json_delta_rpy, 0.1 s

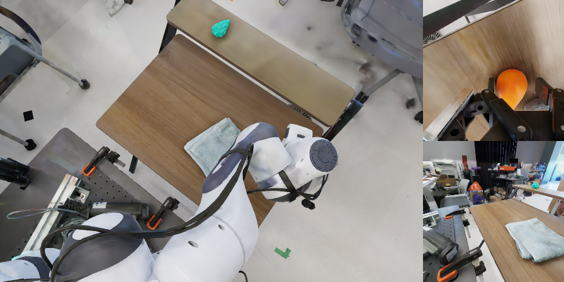R 660 -272 14, 5 22 -97, -93 35 3, 60. Camera 381 -259 948, 22 18 -96, 64 -77 0

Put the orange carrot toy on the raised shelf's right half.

{"arm": {"position": {"x": 0.1, "y": -0.1, "z": -0.4}, "rotation": {"roll": 0.3, "pitch": 0.1, "yaw": 0.2}, "grip": 0.21}}
